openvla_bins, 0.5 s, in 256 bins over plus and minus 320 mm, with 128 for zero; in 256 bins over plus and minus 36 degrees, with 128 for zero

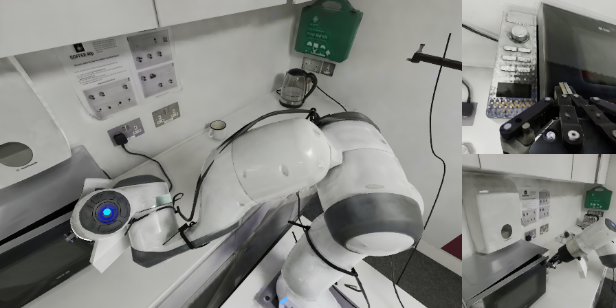R -401 191 600, -60 28 75, -53 56 -64, 0. Camera 770, -1 -74 -67

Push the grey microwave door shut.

126 126 130 128 127 128 0
